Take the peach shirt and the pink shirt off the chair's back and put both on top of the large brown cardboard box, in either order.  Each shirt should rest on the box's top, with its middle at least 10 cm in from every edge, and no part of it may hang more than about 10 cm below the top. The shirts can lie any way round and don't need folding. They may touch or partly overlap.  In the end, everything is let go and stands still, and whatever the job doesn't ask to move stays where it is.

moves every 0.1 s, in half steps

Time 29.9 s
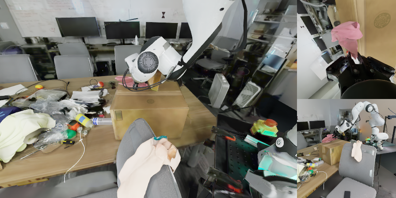C537 R485589416480558579480577439026e565477312

R467536523521490505490
R469532514511492502490
R476526512507494500490
R482518510504494499490
R486514507504494499490
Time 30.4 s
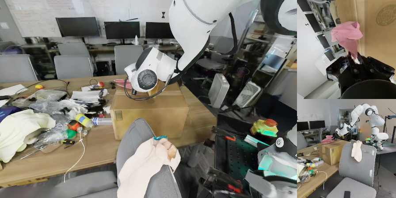C537 R483596417478552583479580444026e558486309

R487512506502494499490
R489514505
R489516505
R491518504
R491514504
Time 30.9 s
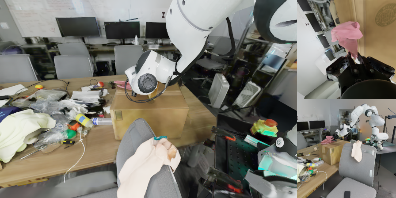C537 R482599418477551583479581445026e556488309

R490510502
R490506502
R490504502
R490502502
R490502502
R492502503
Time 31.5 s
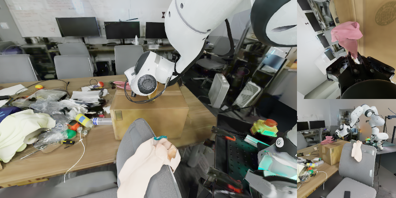C537 R481599418476551583480581445025e555489309

R495502503
hold
hold
hold
hold
